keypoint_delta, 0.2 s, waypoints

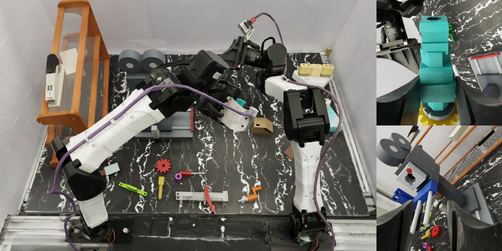R 59 682 658, -98 -16 14, -3 75 66, 45. L 61 606 463, 57 71 41, -41 68 -60, 40. Camera 921, -3 85 52, 100 4 0

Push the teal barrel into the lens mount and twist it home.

R499501501503493499501501504 L506517530490477546451533502
